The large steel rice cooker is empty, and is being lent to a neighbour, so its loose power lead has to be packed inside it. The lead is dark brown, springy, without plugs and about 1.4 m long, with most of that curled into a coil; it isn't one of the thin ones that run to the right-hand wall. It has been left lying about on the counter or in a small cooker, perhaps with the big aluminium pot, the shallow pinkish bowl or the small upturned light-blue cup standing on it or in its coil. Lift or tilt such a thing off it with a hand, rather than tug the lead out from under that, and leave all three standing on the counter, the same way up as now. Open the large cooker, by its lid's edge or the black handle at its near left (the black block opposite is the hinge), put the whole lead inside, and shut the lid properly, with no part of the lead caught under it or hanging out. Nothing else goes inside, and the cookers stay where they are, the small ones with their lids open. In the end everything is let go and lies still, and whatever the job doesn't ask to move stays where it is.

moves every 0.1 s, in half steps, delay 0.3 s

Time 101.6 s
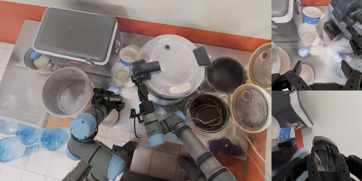C576 R487699310472504596522403510038 L454700287512588547597500475087

R582358519491500542500 L517506495498494499500
R588364519489500542500 L535512490493490496500
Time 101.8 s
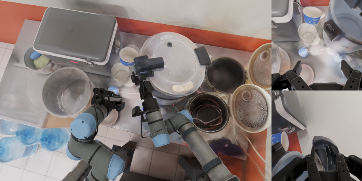C576 R491686311471502596535407512038 L454700287512588547597500475087

R600372522489500542500 L569524481485476492495
R604378525489500542500 L591534475478468489495
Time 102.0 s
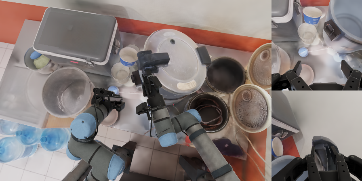C576 R498673313471501596547413515038 L454700287512588547597500475087

R614388529489500542500 L616540468473454487490
R618396529489500542500 L623542466472448487495
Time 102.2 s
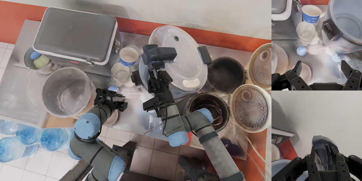C576 R506661315471500596558421518038 L458701285512589545598497479087

R627406531489500542500 L627544463472442487491
R631414532489500542500 L625544463472442487500
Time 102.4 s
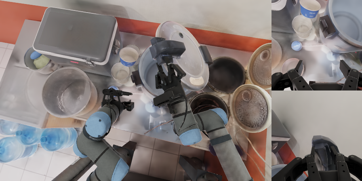C576 R516650317471500596569430521038 L467704283510591539599493491083

R636426535488500541500 L628546460472444489491
R639434536488498541500 L634546459473448491495
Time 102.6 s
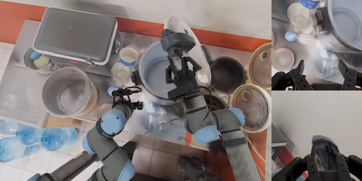C576 R526641320471500596577441524038 L478708279508594532599488510078

R643446537488498541500 L637548456475452492491
R646454538489500542500 L635546454479456491495
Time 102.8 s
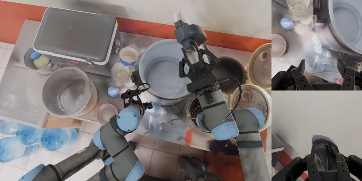C576 R539634323471499596585453526038 L490712276507597525595486529074

R637472539490500538500 L629546458483450492492
R626482536491500536500 L622546462486444494500
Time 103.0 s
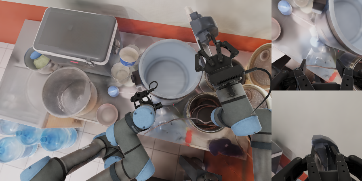C576 R551628326470499595590466528038 L502717272506598518588487545069

R601492528493498527500 L605544473487436497500
R584496525494500522500 L590542479489434499500
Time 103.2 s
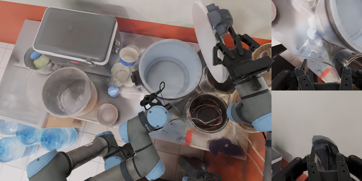C576 R565624330470498595593479529038 L515721268506599512580488558064

R561498518494500516500 L573540488490434501500
R552502517496500516500 L566540490492434500500
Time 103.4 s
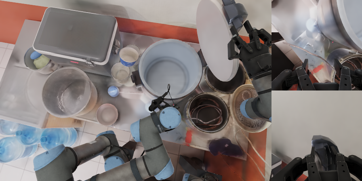C576 R576623333470498595595490529038 L525726265506599509568490573061

R541502512497498511505 L559538496492434502500
R536502511496500509505 L555538497492434502500
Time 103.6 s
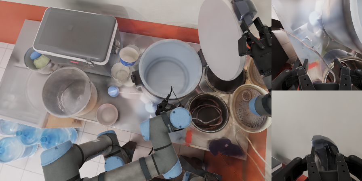C576 R583622335470497595595496530038 L533729263504600506550492586061

R527500509498500507510 L547534497492440502500
R525502508498500507506 L541530497494448502500
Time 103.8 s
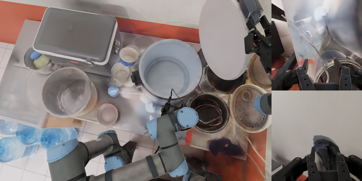C576 R587622336470497595595501530038 L539733262503600504531495595061

R521502507500498506509 L529520498497464503500
R518502505 L520514499498478501500
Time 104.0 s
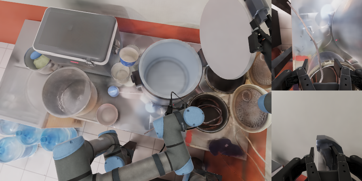C576 R590622337470498595595504530043 L544736262501600502511498599061

R509502504 L508506500498490501500
R504500501 L504504499
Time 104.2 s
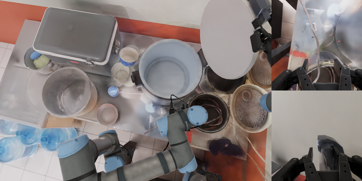C576 R592623338470497595595506530048 L547739262500600501495499600061

hold
hold
